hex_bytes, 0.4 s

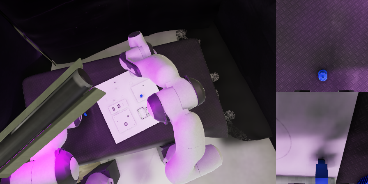R 57 1208 383, 27 84 -48, 87 0 49, 30. L -342 1183 165, 1 100 0, 90 0 44, 27. Camera 1257, 0 98 21, 100 0 0

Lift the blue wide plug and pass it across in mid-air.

839800853800800800989800800800800800800A38
